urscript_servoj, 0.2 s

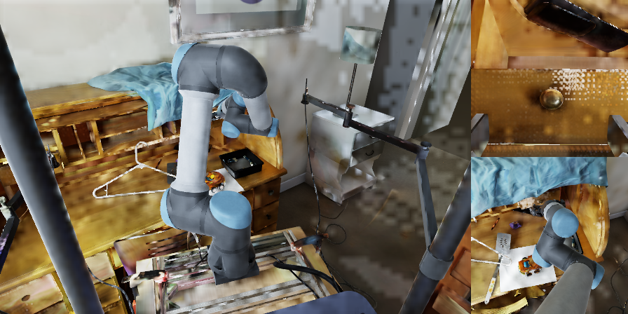R joints -213 -67 114 -176 -52 143, 685 -105 236, 75 24 -61, -31 95 0, 85. Camera -622 163 816, 83 -23 -51, -27 -96 0
servoj([-3.7200, -1.1730, 1.9958, -3.0749, -0.9069, 2.4925])
rq_move(1)

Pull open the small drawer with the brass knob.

servoj([-3.7127, -1.1591, 1.9891, -3.0849, -0.9119, 2.4980])
rq_move(0)
